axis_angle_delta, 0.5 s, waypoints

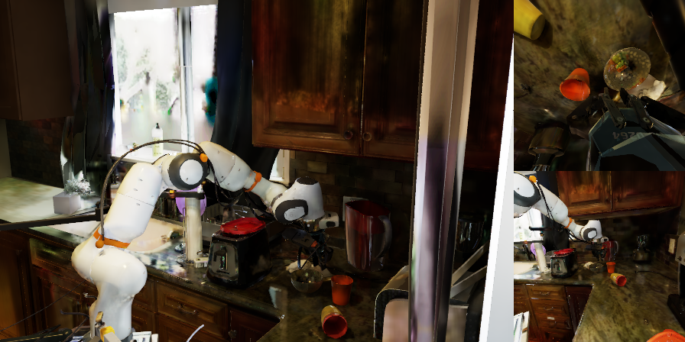R 674 297 111, 20 17 -96, -51 86 4, 33. Camera 224 -1252 810, 14 97 -22, 99 -14 0

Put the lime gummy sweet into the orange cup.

position: -1.5 2.8 -2.1; rotation: -0.44 0.73 -0.53 24.0; gripper: 3.3
